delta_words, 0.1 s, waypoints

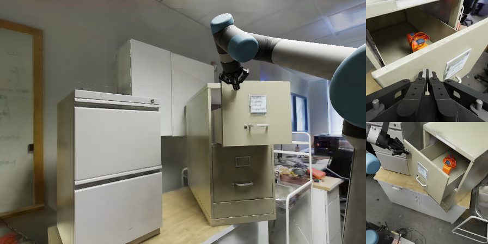R 244 -176 792, 38 58 72, 89 -1 -46, 1. Camera 539, 0 -3 100, 100 2 0

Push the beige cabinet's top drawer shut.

R left 6 up 1 away 34 tipaway 0 close 1
